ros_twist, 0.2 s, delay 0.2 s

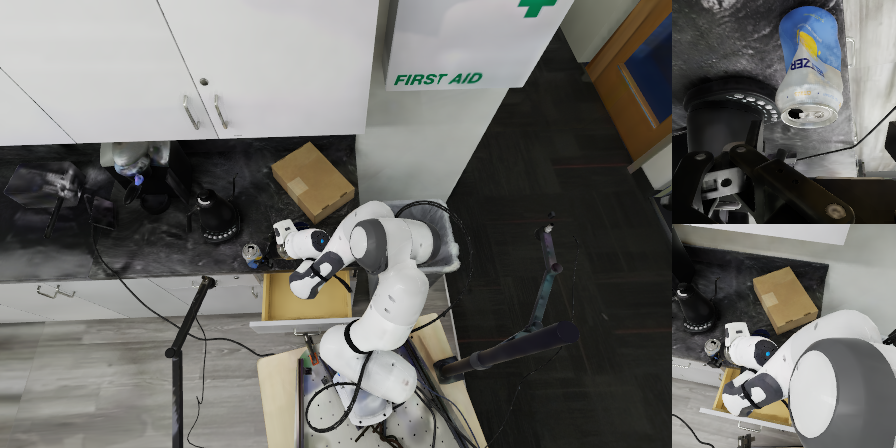R 480 244 146, 35 62 -70, -87 50 0, 88. Camera -60 96 1356, 43 -11 -90, -25 -97 0

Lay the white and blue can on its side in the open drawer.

twist: {linear: {x: 0.024, y: 0.033, z: -0.046}, angular: {x: 0.00, y: 0.00, z: 0.00}}
gripper: {position: 0.088}
